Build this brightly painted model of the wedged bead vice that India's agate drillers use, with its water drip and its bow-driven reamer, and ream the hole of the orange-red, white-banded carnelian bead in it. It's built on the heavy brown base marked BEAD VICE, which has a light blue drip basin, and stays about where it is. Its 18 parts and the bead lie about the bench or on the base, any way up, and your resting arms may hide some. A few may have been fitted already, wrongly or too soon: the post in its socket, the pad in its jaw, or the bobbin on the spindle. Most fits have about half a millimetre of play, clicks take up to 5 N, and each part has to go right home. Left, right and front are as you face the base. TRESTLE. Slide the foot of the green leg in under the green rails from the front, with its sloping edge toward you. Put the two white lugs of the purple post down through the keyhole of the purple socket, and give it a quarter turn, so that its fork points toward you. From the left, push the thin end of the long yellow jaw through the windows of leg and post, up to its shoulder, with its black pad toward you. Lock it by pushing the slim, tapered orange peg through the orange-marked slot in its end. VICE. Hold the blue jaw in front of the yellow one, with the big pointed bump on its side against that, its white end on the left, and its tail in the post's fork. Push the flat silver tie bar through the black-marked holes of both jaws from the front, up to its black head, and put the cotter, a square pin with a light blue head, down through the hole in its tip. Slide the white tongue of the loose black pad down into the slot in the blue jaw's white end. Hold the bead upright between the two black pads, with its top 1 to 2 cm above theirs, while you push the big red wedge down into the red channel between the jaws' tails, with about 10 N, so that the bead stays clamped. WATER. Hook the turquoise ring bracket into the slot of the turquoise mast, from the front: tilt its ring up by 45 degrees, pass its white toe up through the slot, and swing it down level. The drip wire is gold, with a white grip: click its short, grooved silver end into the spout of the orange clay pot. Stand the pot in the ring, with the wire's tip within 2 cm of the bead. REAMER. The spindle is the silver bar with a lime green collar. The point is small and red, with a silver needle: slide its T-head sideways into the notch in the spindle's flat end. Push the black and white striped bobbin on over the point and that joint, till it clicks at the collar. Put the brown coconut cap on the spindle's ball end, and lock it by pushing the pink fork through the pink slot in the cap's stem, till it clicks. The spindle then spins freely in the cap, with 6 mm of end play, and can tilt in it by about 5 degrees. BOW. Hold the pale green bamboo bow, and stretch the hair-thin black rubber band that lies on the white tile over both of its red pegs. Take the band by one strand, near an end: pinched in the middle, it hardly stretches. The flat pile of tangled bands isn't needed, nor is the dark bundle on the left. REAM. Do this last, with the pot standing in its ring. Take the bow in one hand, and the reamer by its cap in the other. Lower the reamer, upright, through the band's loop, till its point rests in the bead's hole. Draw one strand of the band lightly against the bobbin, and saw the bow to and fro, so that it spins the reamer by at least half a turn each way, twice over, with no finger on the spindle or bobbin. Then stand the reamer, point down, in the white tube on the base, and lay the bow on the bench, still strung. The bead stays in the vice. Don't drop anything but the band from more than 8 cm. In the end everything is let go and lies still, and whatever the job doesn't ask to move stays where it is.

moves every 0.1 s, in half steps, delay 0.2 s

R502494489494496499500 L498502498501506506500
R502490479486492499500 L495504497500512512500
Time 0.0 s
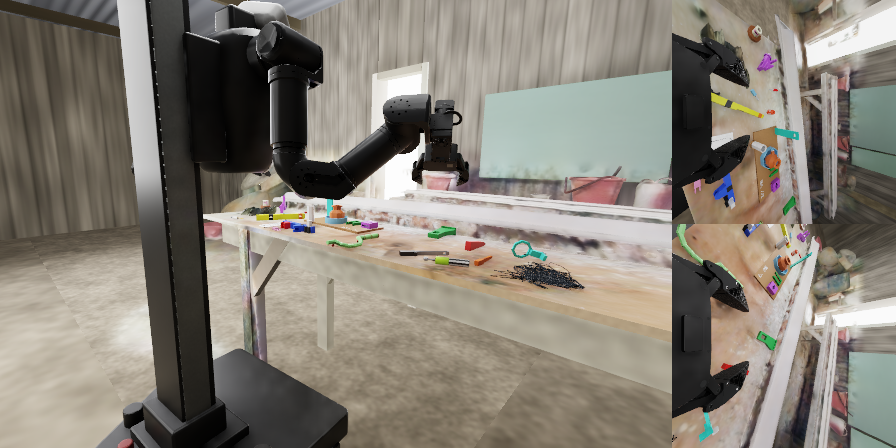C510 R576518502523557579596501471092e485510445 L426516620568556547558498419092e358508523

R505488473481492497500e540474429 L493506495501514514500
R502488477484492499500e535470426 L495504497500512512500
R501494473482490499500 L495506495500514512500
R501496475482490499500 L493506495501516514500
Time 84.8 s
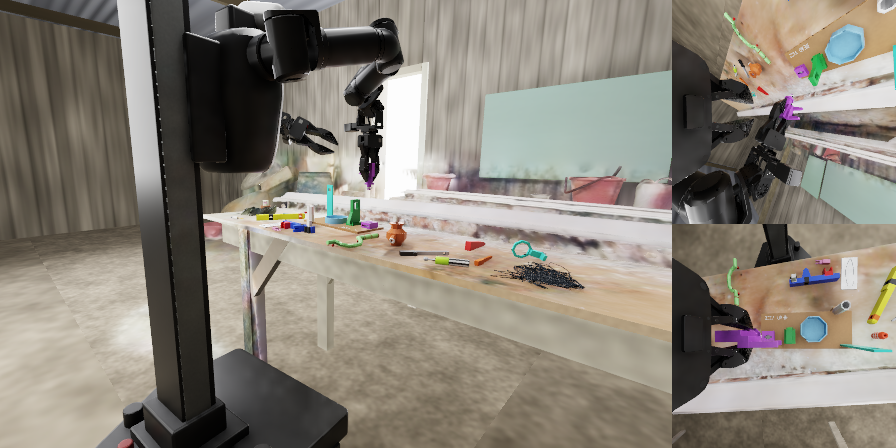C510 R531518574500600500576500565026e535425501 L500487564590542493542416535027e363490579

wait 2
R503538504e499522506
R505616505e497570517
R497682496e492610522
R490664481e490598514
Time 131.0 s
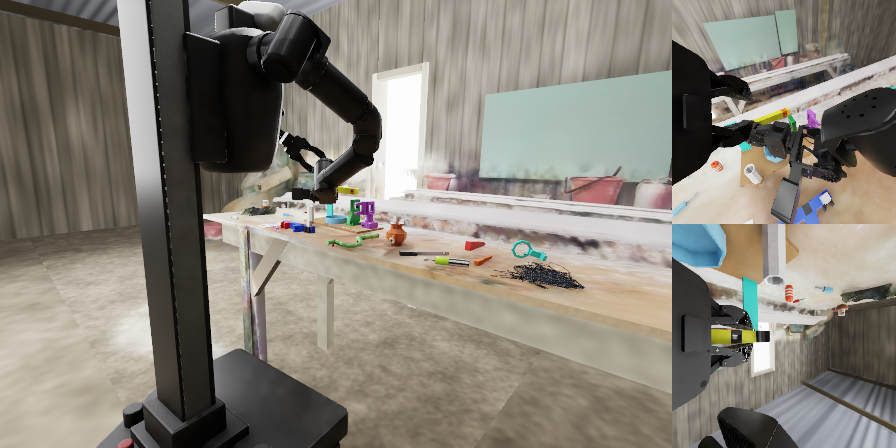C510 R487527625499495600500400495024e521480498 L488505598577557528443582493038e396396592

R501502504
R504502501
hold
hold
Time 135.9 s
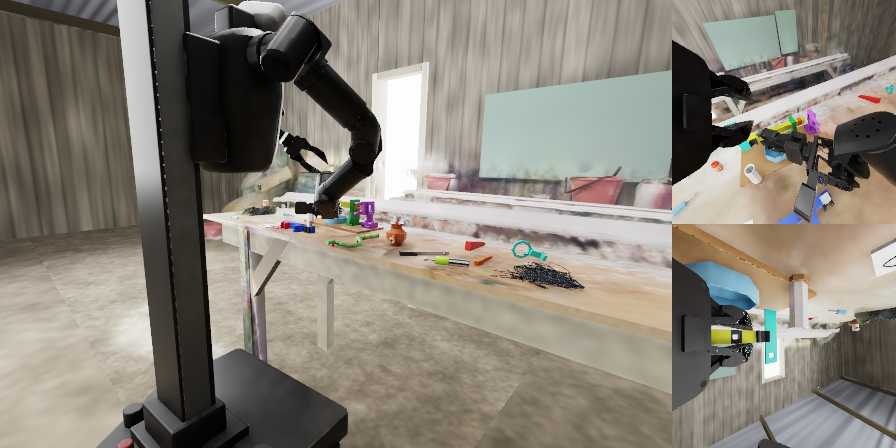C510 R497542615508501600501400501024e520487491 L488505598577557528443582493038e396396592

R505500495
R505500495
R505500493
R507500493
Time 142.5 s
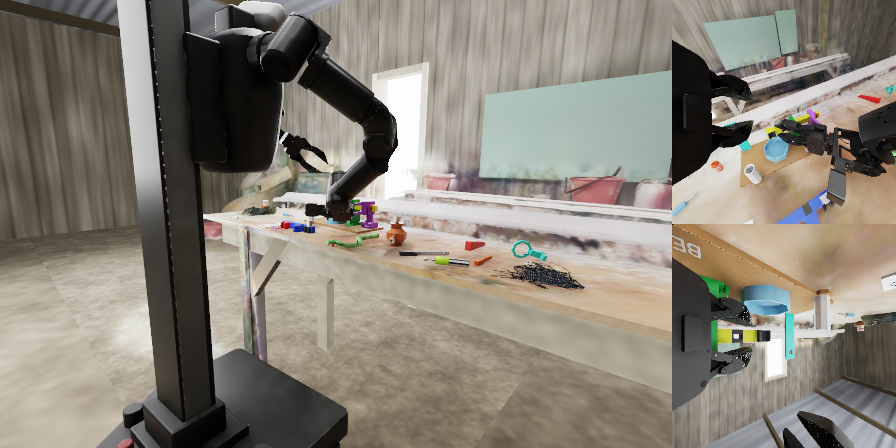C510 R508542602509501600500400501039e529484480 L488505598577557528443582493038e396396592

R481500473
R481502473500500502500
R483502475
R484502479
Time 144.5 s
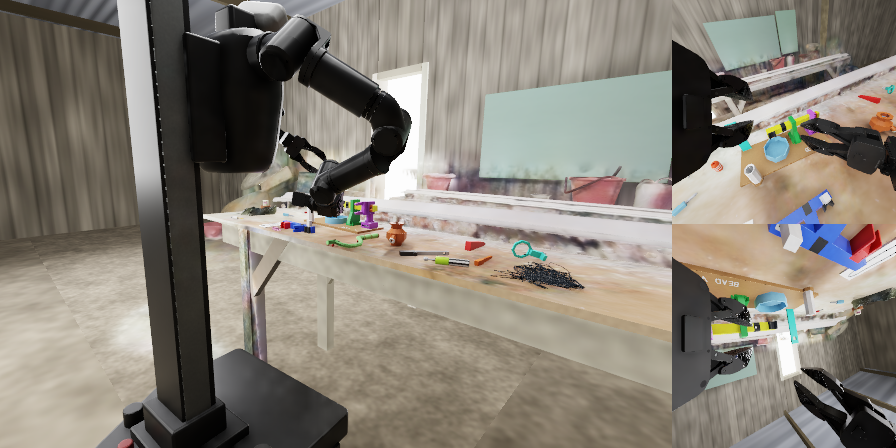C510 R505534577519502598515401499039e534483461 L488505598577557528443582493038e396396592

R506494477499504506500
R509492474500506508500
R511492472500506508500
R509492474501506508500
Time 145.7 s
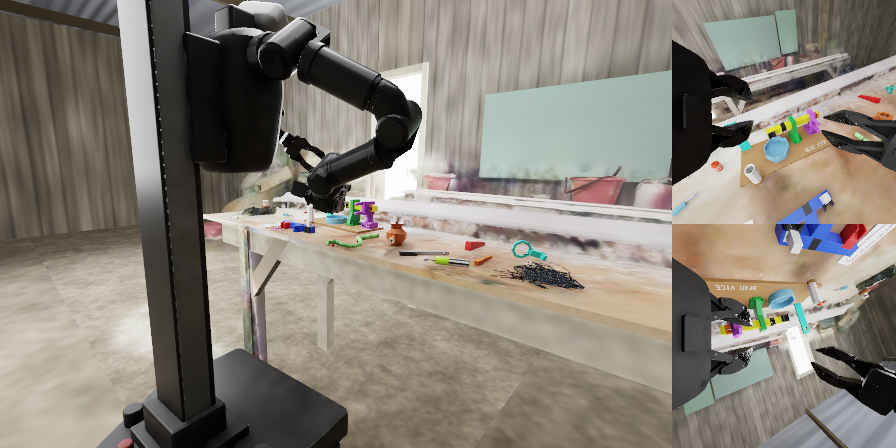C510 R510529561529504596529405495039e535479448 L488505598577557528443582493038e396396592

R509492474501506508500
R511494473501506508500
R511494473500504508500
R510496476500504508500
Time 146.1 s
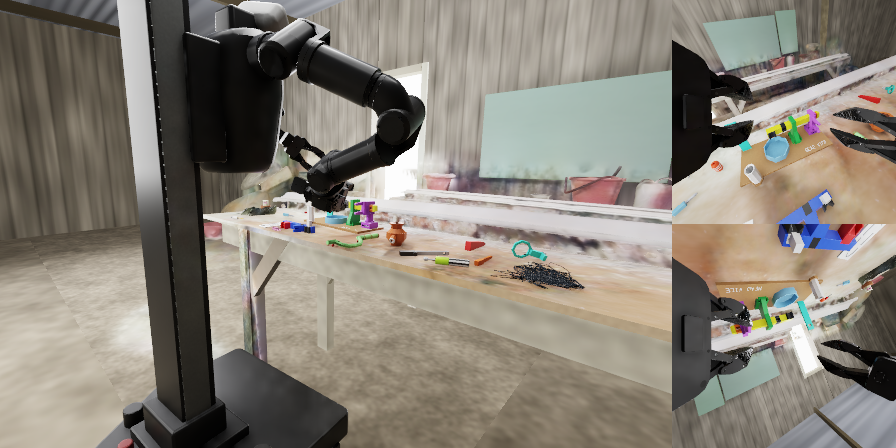C510 R512528556533505594534406493039e536477443 L488505598577557528443582493038e396396592

R510496476501506508500
R510496476501506508500
R511496473500504508500
R513494473501506508500
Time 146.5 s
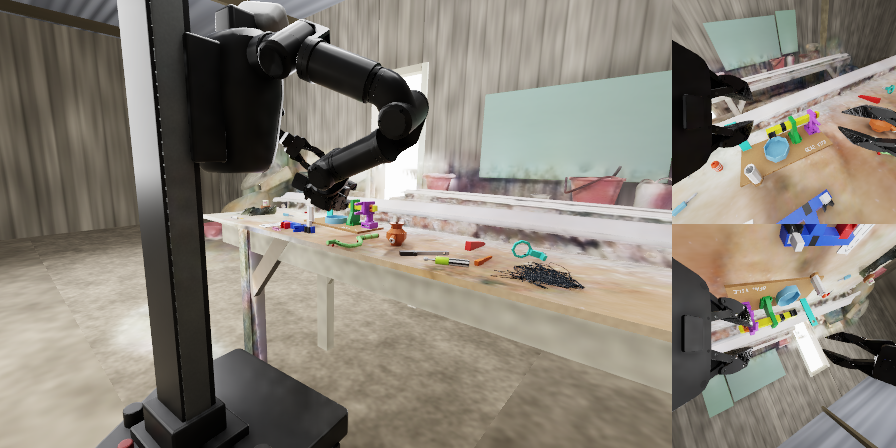C510 R514527551536506593539408491039e536475439 L488505598577557528443582493038e396396592

R513494473501506508500
R509496474500506508500
R513496471500506508500
R508496478501504508500
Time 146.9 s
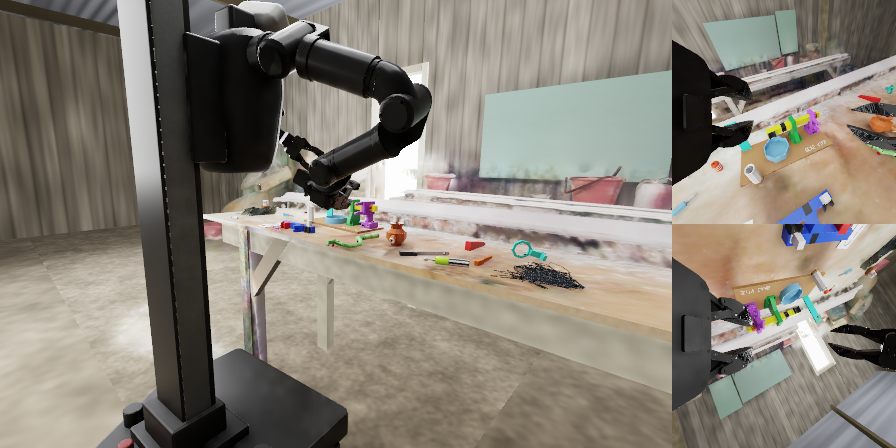C510 R517526545540508591544411489039e536472434 L488505598577557528443582493038e396396592

R512496477501504506500
R512496475501506508500
R513498473500506508500
R511498473500506508500
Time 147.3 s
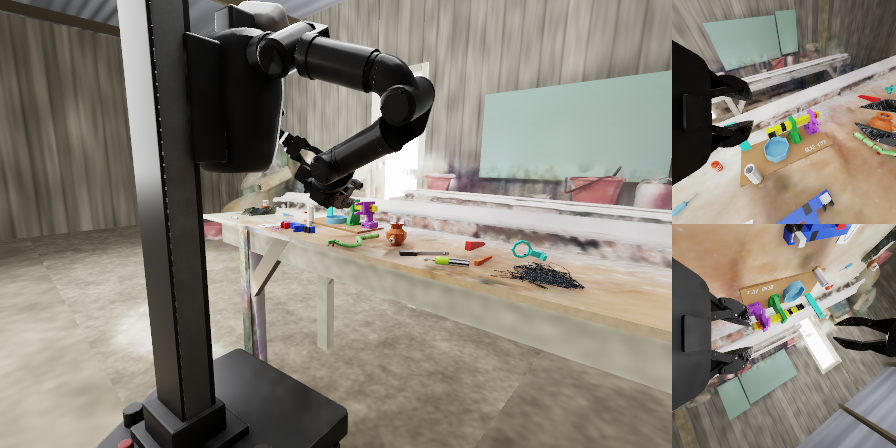C510 R519526541542510590548413487039e536469431 L488505598577557528443582493038e396396592

R513496473501506508500
R513496473501506508500
R515498473500506508500
R508498480499504506500
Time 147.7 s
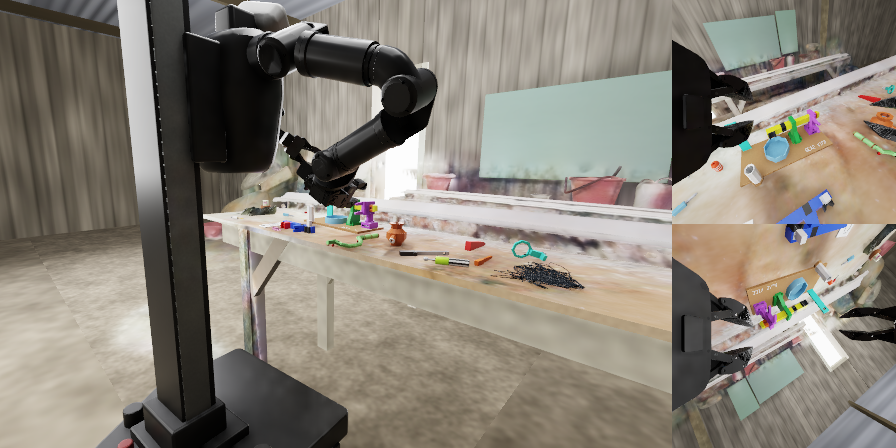C510 R521525535546512588552416484039e536465427 L488505598577557528443582493038e396396592

R510498480501504506500
R512498477501506508500
R515502473500508508500
R513500473500506510500
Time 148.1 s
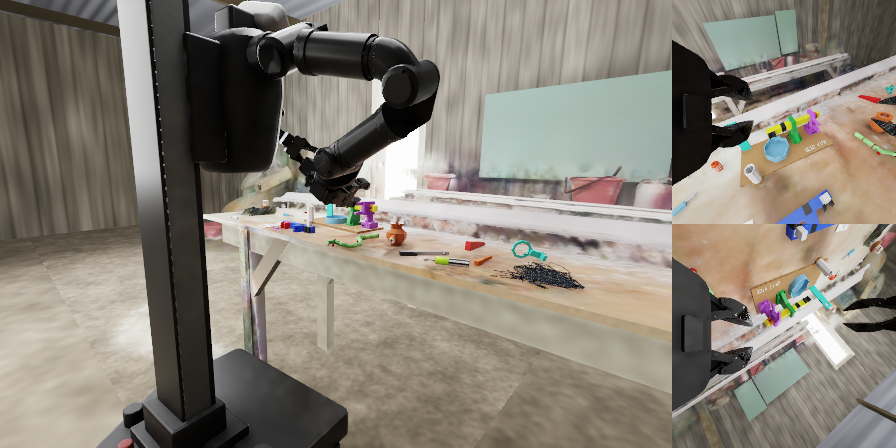C510 R524525531548513587556419481039e536462424 L488505598577557528443582493038e396396592

R513498473500506508500
R513500471500506508500
R511500472502506510500
R508502480499504506500
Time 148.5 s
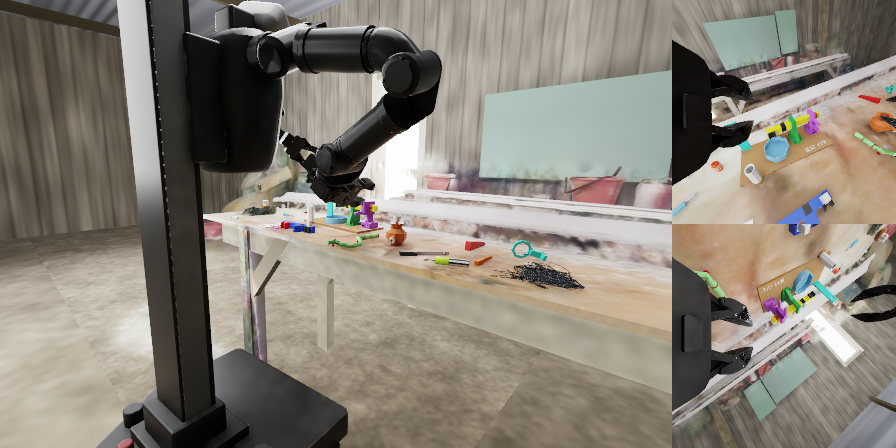C510 R527525526551516584560423478039e536458421 L488505598577557528443582493038e396396592

R510504480499504504500
R512502477501506508500
R515504473500506508500
R515504473500506508500
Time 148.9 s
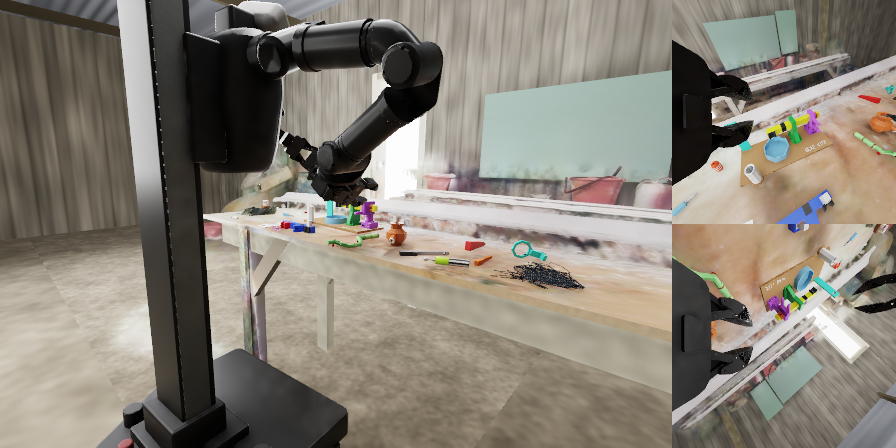C510 R529524521553518583563426476039e535454418 L488505598577557528443582493038e396396592

R515504471500506508500
R515504471500506508500
R517504470500506508500
R509504482499504506500
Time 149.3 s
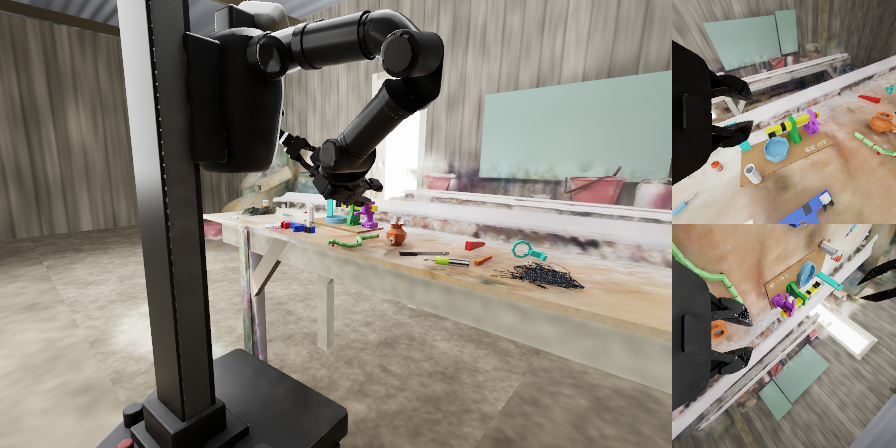C510 R532525516556521580566430472039e535450416 L488505598577557528443582493038e396396592

R509504482499504506500
R512504479500506508500
R517506472500506508500
R515506473500506508500
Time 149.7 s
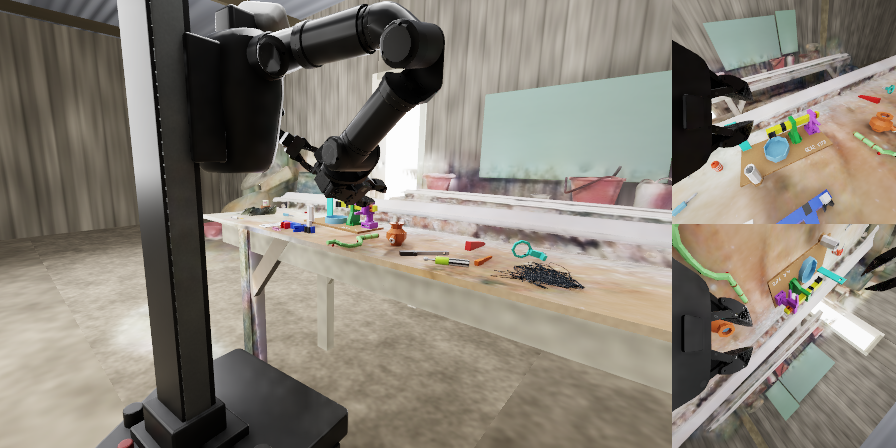C510 R534525512558524578569434470039e534447414 L488505598577557528443582493038e396396592

R517508470500506508500
R515506473500506510500
R515506473500506508500
R516506475500506508500
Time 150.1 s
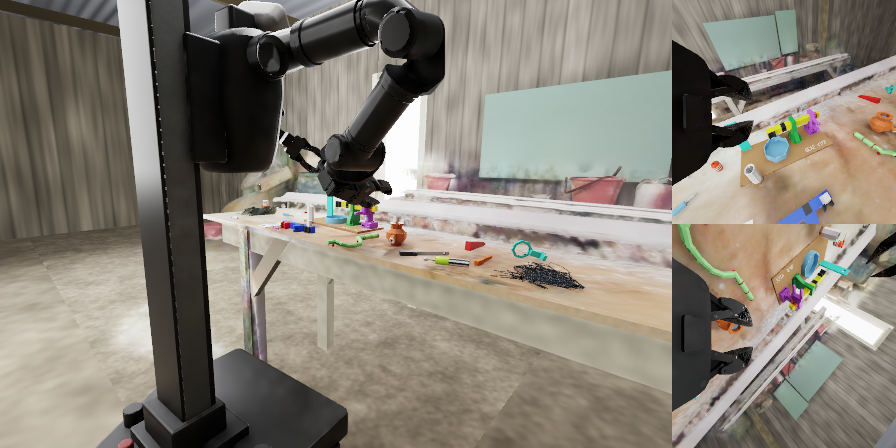C510 R538526507559527576571439466039e533443412 L488505598577557528443582493038e396396592

R516508475500506508500
R518506474500506508500
R517508472500506510500
R517506472500506508500
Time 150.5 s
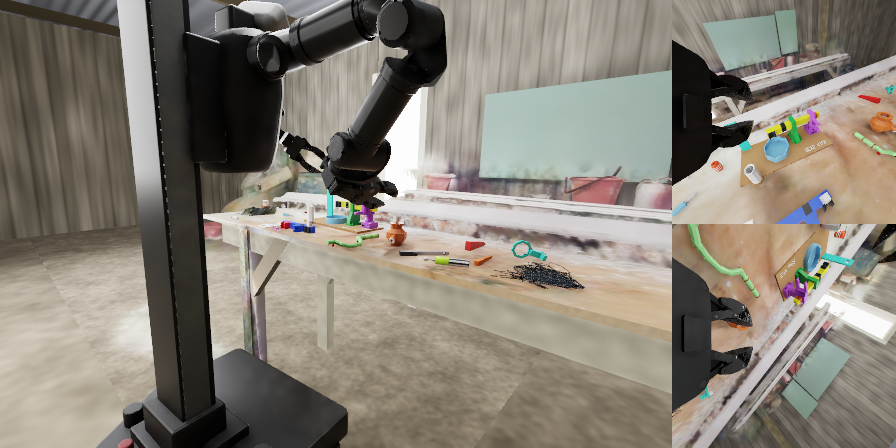C510 R541527502561530573573443462039e532440411 L488505598577557528443582493038e396396592

R517508472500506508500
R516508475500506508500
R518508474500506508500
R516508477500506508500
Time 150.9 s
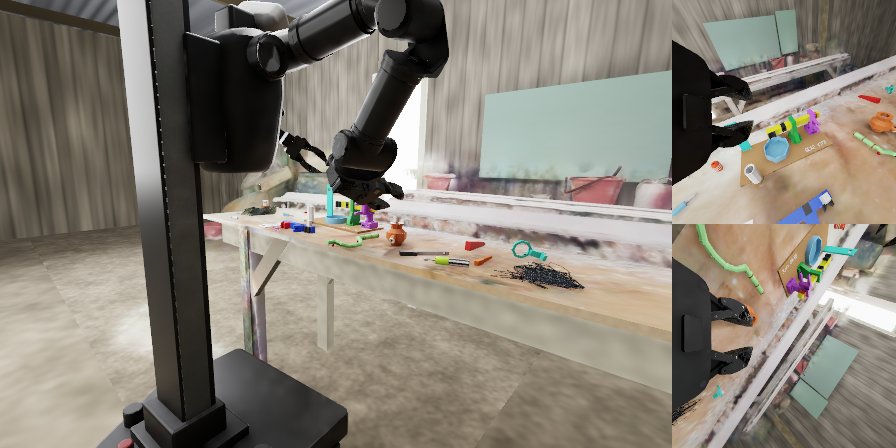C510 R545528497562534571575448459039e531437410 L488505598577557528443582493038e396396592

R518508474500508508500
R518508474500506510500
R518508474500506510500
R520508474500508508500
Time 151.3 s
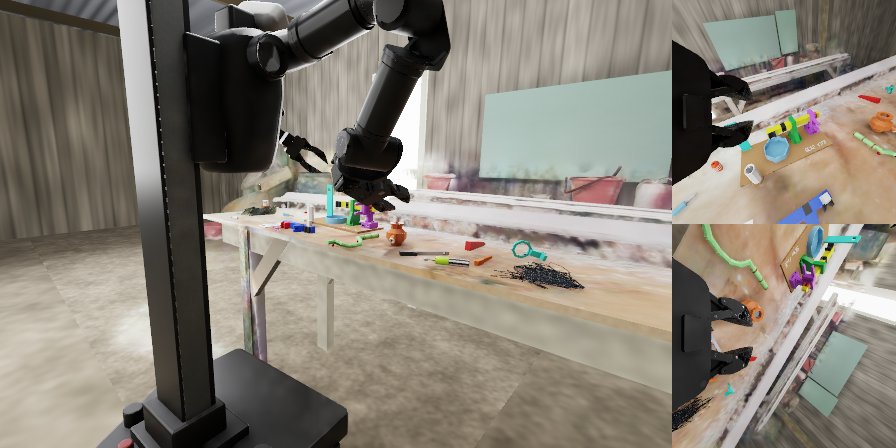C510 R548529493563537568576453455039e530435409 L488505598577557528443582493038e396396592

R516508477501506508500
R516508477501506508500
R518510474500506508500
R518510476500506508500
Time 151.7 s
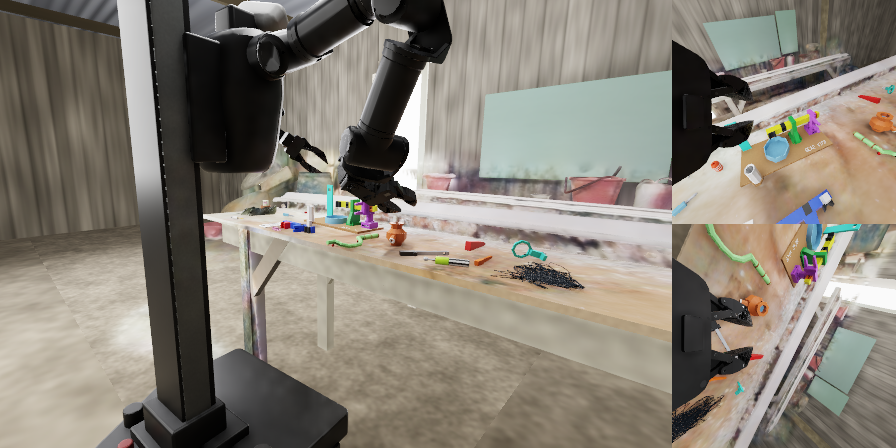C510 R552531488564541565577459451039e530432408 L488505598577557528443582493038e396396592

R520510476500506508500
R518510476500506508500
R518510474500506508500
R518510476500506508500
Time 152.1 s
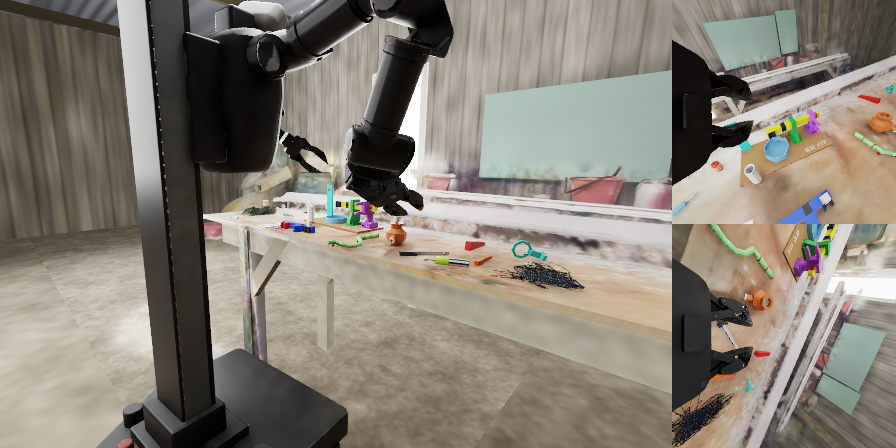C510 R556533484564545563577463448039e529431407 L488505598577557528443582493038e396396592

R520510476500506508500
R518510478501506508500
R518510478501506508500
R518512478500506508500
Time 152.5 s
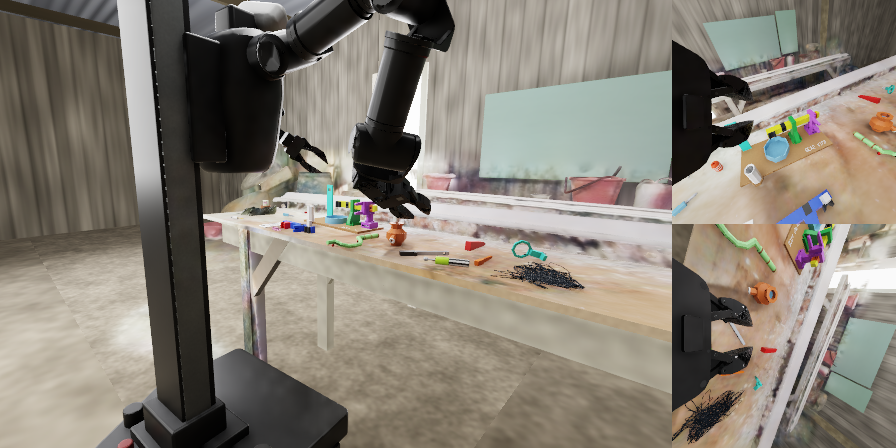C510 R559535480564548560577468444039e529429407 L488505598577557528443582493038e396396592

R520510476500506508500
R518508478501506508500
R518510478501508508500
R512508486499504506500
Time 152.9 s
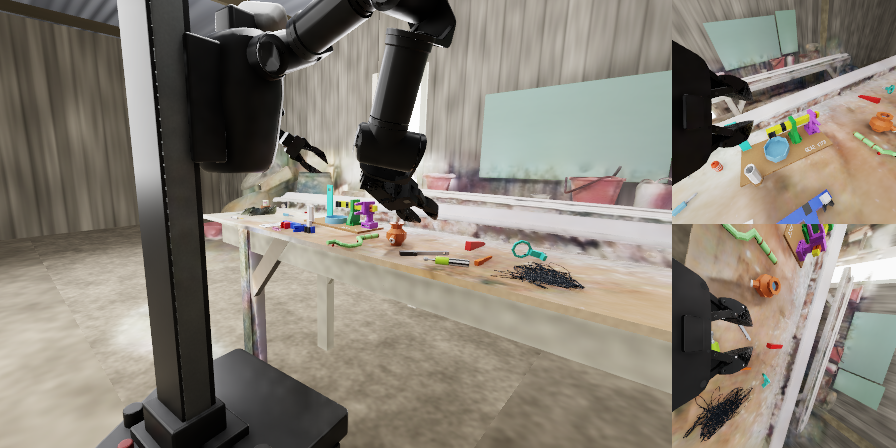C510 R563537476563552558576474441039e528429407 L488505598577557528443582493038e396396592

R512508486499504506500
R517508483501506506500
R521508482501506506500
R519512482500506508500
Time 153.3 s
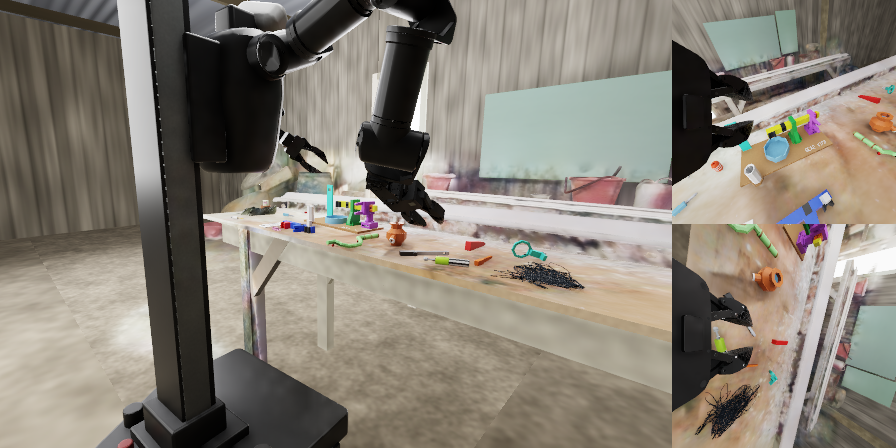C510 R566539472563555555575478437039e528428407 L488505598577557528443582493038e396396592

R519512482501506508500
R521510482501504508500
R519512482501506508500
R516506487501504504500
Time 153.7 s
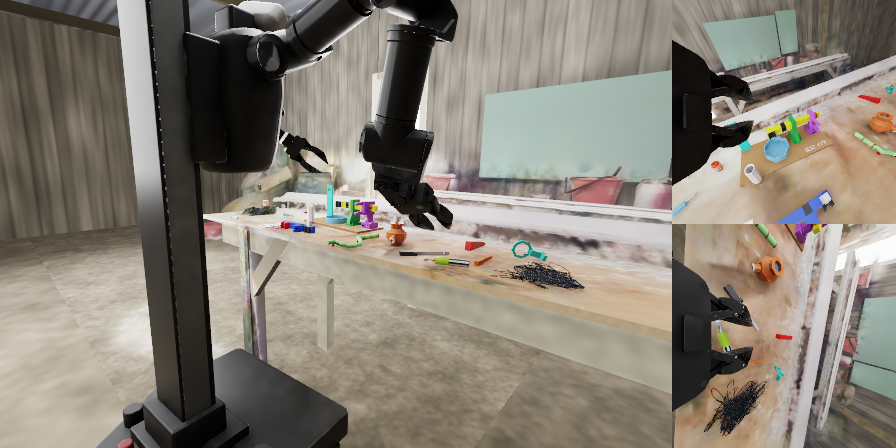C510 R570542469562558553573482434039e528428407 L488505598577557528443582493038e396396592

R515506491501504504500
R518510488501506508500
R522512488501504508500
R524510487501504506500
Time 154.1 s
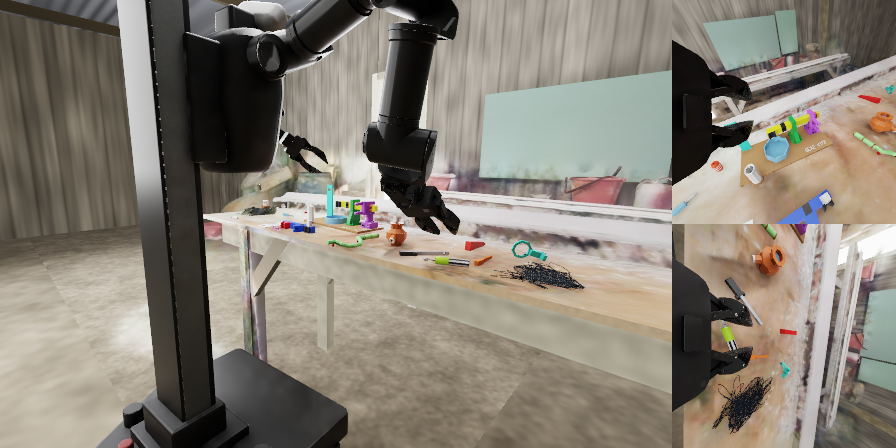C510 R573545465561561551571486431039e528428407 L488505598577557528443582493038e396396592

R524512485501506506500
R520512488501506508500
R520512488501506508500
R519508492501504504500
